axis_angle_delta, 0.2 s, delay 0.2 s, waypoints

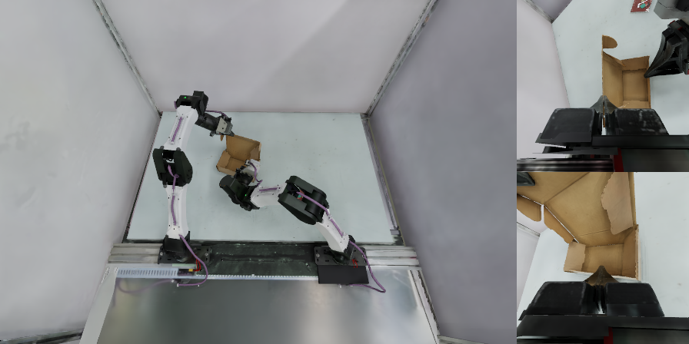R 357 99 63, 96 -4 -28, -16 -89 -43, 0. L 466 132 193, -2 -82 -57, -86 30 -41, 1. Camera -179 2 985, 50 2 -87, 1 -100 -1

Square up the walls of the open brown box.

right position: -0.1 -0.2 -0.5; rotation: -0.83 0.55 0.09 2.3
left position: 1.5 -0.5 -0.9; rotation: 0.31 -0.88 -0.36 0.7; gripper: 0.0
